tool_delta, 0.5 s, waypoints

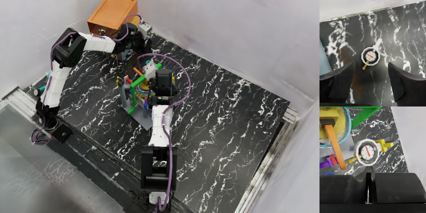R 51 903 647, 5 58 81, 74 -57 36, 0. L -63 1044 1009, 63 51 58, 68 0 -73, 68. Camera 1105, 1 85 53, 100 -1 0

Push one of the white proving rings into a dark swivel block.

R508502503499501499500 L500500500500500500501
